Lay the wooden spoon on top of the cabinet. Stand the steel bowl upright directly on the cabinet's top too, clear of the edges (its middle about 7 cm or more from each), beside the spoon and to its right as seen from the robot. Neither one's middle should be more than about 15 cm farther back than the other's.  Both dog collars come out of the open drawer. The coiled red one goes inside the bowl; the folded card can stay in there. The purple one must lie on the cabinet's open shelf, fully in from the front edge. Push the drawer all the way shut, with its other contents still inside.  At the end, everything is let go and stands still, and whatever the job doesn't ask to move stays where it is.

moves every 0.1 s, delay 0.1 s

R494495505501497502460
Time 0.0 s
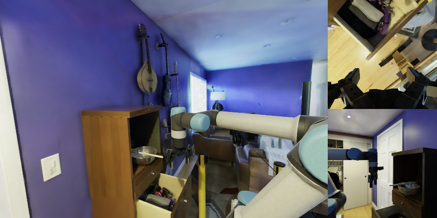C506 R518592417500600502593499536085

R487491510502494503460
R475483521504489506460
R468480527506485508465
R458477535508481510480
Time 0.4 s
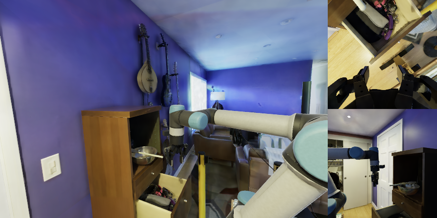C506 R513588422494600506590503544047

R453477538509479511489
R449481541510478511500
R448484542511477511500
R448491543513478511500
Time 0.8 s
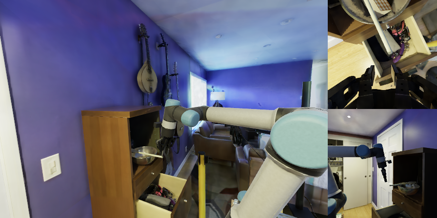C506 R496580435478597514575507566032

R448493543513479511500
R454498538512482509500
R461501533510484508500
R473503523508489505500
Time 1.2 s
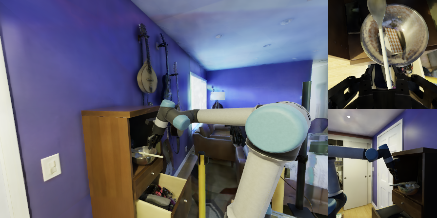C506 R478577450462590521555503584032

R481503516506492504500
R492502508502497501500
R497502503
R500502500
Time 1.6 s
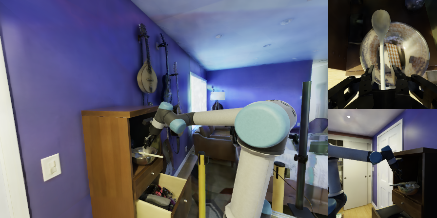C506 R472578455456587524547500588032

R500502500
R501502500
R501502500
hold
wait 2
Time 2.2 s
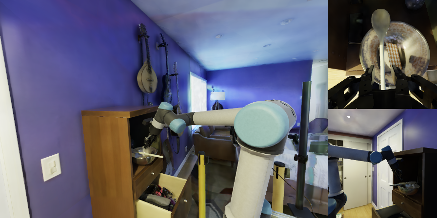C506 R472578455456587523547500588032

hold
R496508502
R492516504
R487525506
R486527506500499500500
R487525504
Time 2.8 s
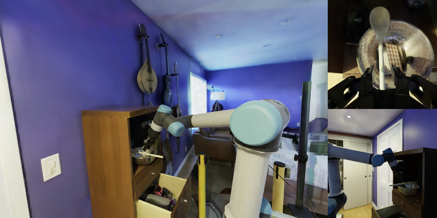C506 R469584457456587523547500588032

R489520503
R493512500
R495506499
R498502498500499500468
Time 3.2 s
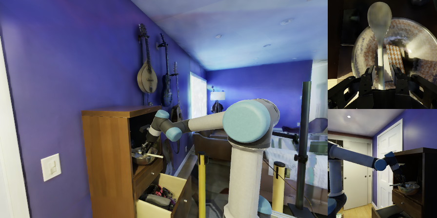C506 R466590459456587523547500588032

R498501498500499500468
R499500498500499500470
R499499498500500500485
R499499499500500500489
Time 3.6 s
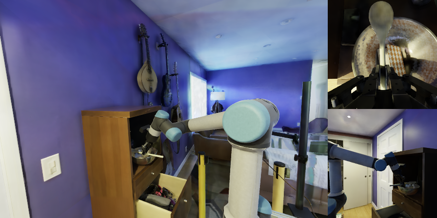C506 R466590459456587523546500589011

R499499499500500500489
R500500500501500500489
R500500500
R505490496
